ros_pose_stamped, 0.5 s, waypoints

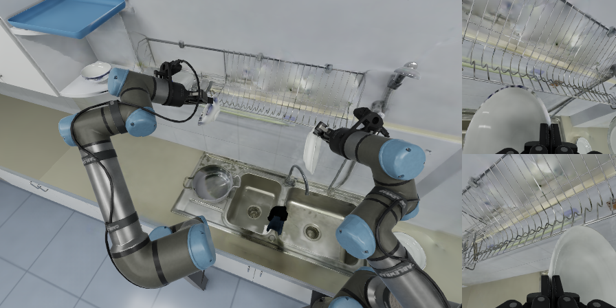R 407 -109 823, 65 48 -59, 4 -79 -61, 5. L 415 276 844, 63 -54 -56, -16 -80 58, 5. Camera -154 -45 1400, 54 24 -80, 35 -93 -4
right_pose: {position: {x: 0.4066, y: -0.1091, z: 0.8228}, orientation: {x: -0.885, y: 0.096, z: -0.337, w: 0.307}}
right_gripper: {position: 0.0051}
left_pose: {position: {x: 0.4153, y: 0.2756, z: 0.8445}, orientation: {x: 0.883, y: 0.031, z: 0.346, w: 0.317}}
left_gripper: {position: 0.0046}

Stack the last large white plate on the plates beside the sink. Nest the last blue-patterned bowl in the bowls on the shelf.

right_pose: {position: {x: 0.4025, y: -0.2490, z: 0.6979}, orientation: {x: -0.940, y: 0.086, z: -0.321, w: 0.074}}
right_gripper: {position: 0.0000}
left_pose: {position: {x: 0.3928, y: 0.4540, z: 0.8113}, orientation: {x: 0.931, y: -0.109, z: 0.346, w: 0.045}}
left_gripper: {position: 0.0000}
